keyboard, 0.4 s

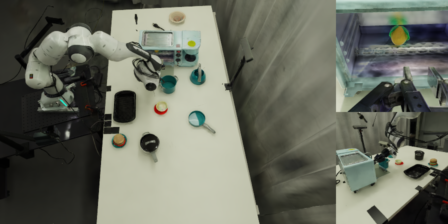R -91 1280 1056, 6 41 91, 100 1 -7, 27. Camera 1403, -1 89 45, 100 1 0

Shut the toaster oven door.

> a12 r1 s23 k1 x16
